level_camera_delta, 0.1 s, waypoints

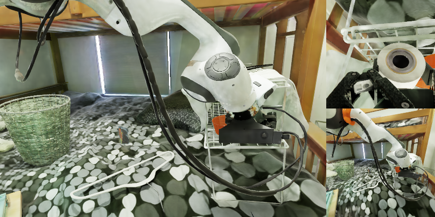R 285 271 613, 50 67 55, -83 19 52, 61. Camera 492, -1 29 96, 100 5 0

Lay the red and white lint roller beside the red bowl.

R501508500497501502460
